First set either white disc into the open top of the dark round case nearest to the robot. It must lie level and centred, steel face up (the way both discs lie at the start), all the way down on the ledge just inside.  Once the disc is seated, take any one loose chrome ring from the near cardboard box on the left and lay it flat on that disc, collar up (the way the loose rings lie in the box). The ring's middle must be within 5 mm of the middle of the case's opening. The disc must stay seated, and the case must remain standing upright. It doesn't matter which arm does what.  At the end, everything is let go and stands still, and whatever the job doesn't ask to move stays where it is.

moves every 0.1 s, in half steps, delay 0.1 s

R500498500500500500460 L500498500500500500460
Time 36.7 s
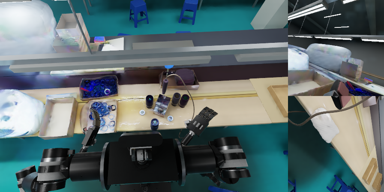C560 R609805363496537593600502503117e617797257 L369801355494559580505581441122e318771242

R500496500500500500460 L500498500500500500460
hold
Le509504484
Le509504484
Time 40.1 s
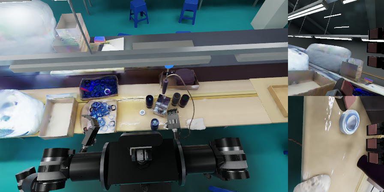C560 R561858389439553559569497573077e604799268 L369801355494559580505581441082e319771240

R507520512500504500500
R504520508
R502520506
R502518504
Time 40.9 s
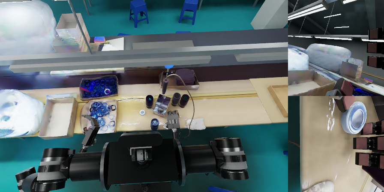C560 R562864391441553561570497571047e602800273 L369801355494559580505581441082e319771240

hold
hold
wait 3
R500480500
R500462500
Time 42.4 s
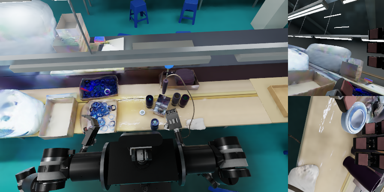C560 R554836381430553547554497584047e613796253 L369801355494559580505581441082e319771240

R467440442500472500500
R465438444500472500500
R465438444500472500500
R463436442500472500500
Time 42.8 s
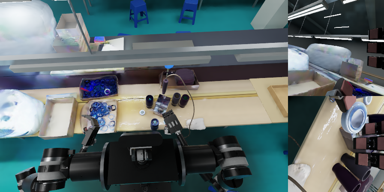C560 R546822368421553531534497594047e620793244 L369801355494559580505581441082e319771240

R482464467500484500500
R500492494
hold
hold
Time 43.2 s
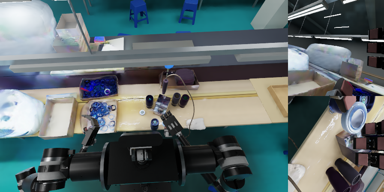C560 R542816363418553523525497597047e621791241 L369801355494559580505581441082e319771240

hold
R488502503
R478502507500500498500
R474500507e452504496
R482500505
R482502507500500496500
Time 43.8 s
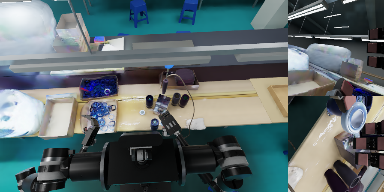C560 R538816364419554523525497597047e615792241 L369801355494559580505581441082e319771240

R476502507
R474500507
R474500509
R474500509498500498500
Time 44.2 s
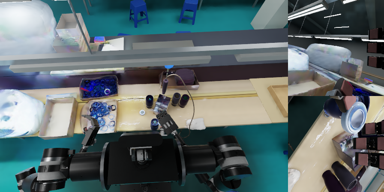C560 R533816365419555522525497597047e609792241 L369801355494559580505581441082e319771240

R476502507e458498498
R476500507
R474500507
R480500505
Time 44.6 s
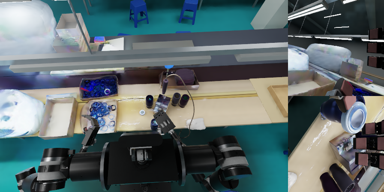C560 R528817367420556522525498597047e602793242 L369801355494559580505581441082e319771240

R480500505500500498500
R476502509e462496502
R482500505
R484504503
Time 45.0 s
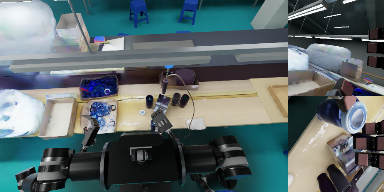C560 R523817368421557522525497597047e596792243 L369801355494559580505581441082e319771240

R482512505498500498500
R486514505
R494518502
R498518500
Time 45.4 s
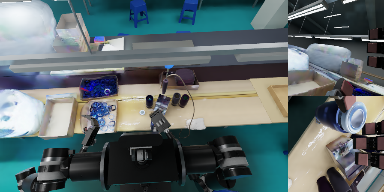C560 R520820369421557522525498597047e594793244 L369801355494559580505581441082e319771240

R500516500
R500508500500500500530
R500502500500500500530
R500500500500500500507
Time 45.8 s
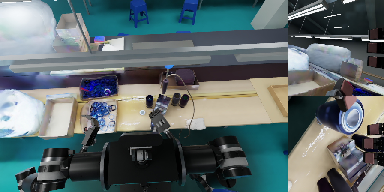C560 R520822369421557522525498597077e597794246 L369801355494559580505581441082e319771240

hold
hold
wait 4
R500486500
R500474500
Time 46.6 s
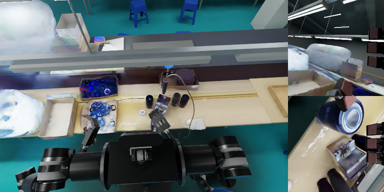C560 R520821369421557522525498597076e595793245 L369801355494559580505581441082e319771240

R508468496
R514464493
R527468485
R537472480e522490471
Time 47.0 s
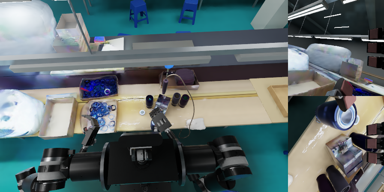C560 R523813367421557522525498597076e591791240 L369801355494559580505581441082e319771240

R527486485e523496483
R514494493
R510494495
R508496494
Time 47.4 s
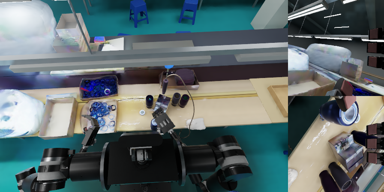C560 R527811365421557522525498597076e594789237 L369801355494559580505581441082e319771240

R506498496
R506498496
R506496496
R506496496
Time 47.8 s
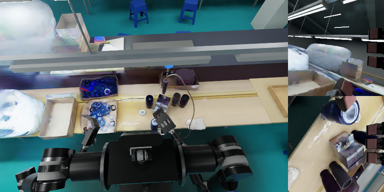C560 R529810364421557522525498597076e594789236 L369801355494559580505581441082e319771240

R504498498
R504498498
R504498496
R504498498
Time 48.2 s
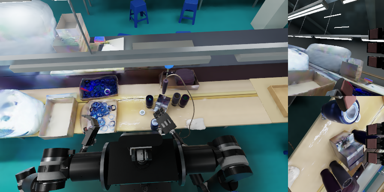C560 R530809364421557522525498597076e595789235 L369801355494559580505581441082e319771240

R504498498
R504498498
R504498498
R504498498
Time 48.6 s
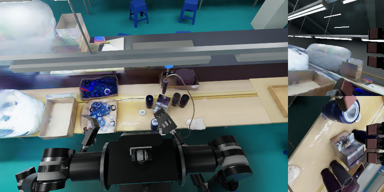C560 R531809363421557522525498597076e595788234 L369801355494559580505581441082e319771240

R504500496
R504500496
R502498498
R502498498
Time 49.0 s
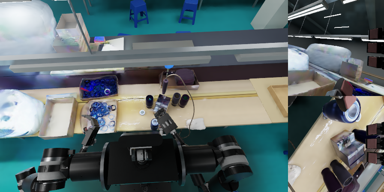C560 R532809363421557522525498597076e596788234 L369801355494559580505581441082e319771240

hold
hold
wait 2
R518498505502504498500e506500498
R559488519508516494500e518498493
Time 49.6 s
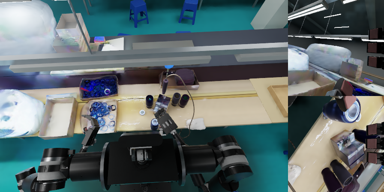C560 R533808363421557523526497596076e597788233 L369801355494559580505581441082e319771240

R607470532516526491500e529494485
R636446533523532485500e537492480
R645422525529532487500e541490478
R631400515537528486500e551488479
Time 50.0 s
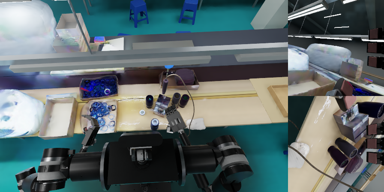C560 R557798369433557547545481588076e602787230 L369801355494559580505581441082e319771240

R606394503537520484500e541488480
R572410496529512489500e531488484
R540444494518508493500e518492491
R512480497506502498500e508498496
